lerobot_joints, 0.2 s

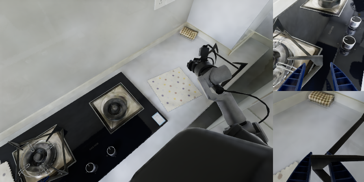R joints 5 -37 -31 -111 167 -63 123, 374 -637 70, 60 -59 -54, -70 -71 0, 28. L joints 15 62 18 -103 -61 -68 -12, 325 289 74, 37 -76 -53, -90 -44 0, 46. Camera 138 11 741, 39 -32 -87, -63 -77 0
{"right_j1.pos": 5.3, "right_j2.pos": -37.4, "right_j3.pos": -31.1, "right_j4.pos": -110.7, "right_j5.pos": 166.7, "right_j6.pos": -63.2, "right_j7.pos": 123.1, "right_grip.pos": 27, "left_j1.pos": 14.5, "left_j2.pos": 62.5, "left_j3.pos": 17.6, "left_j4.pos": -103.2, "left_j5.pos": -61.3, "left_j6.pos": -67.6, "left_j7.pos": -12.5, "left_grip.pos": 45}

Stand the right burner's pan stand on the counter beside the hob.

{"right_j1.pos": 5.3, "right_j2.pos": -37.3, "right_j3.pos": -31.1, "right_j4.pos": -110.7, "right_j5.pos": 166.9, "right_j6.pos": -63.1, "right_j7.pos": 123.1, "right_grip.pos": 0, "left_j1.pos": 14.5, "left_j2.pos": 62.5, "left_j3.pos": 17.6, "left_j4.pos": -103.2, "left_j5.pos": -61.3, "left_j6.pos": -67.6, "left_j7.pos": -12.5, "left_grip.pos": 45}
